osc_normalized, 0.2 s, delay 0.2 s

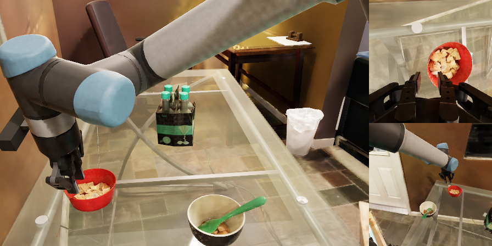R 691 38 111, 9 -24 -97, 32 -91 26, 28. Camera 295 433 497, 33 -83 -45, -93 -37 0

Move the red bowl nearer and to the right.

[0.008, -0.027, -0.099, 0.000, 0.000, 0.000, 0.36]
